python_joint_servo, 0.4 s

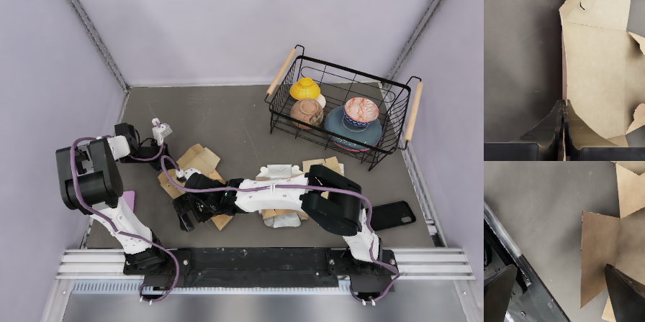R joints 72 120 81 -9 -5 35, 129 202 56, 11 66 -74, 64 -61 -45, 92. L joints 17 105 56 -28 51 44, 333 291 36, 35 -69 -63, -62 -67 40, 2. Camera -109 19 850, 48 3 -87, 0 -100 -4
right.servo_j([1.249, 2.101, 1.420, -0.151, -0.090, 0.611])
right.gripper.move(0.092)
left.servo_j([0.301, 1.839, 0.977, -0.489, 0.885, 0.767])
left.gripper.move(0.002)

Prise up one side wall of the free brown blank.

right.servo_j([1.233, 2.074, 1.415, -0.123, -0.092, 0.659])
left.servo_j([0.301, 1.840, 0.972, -0.513, 0.883, 0.783])
left.gripper.move(0.000)
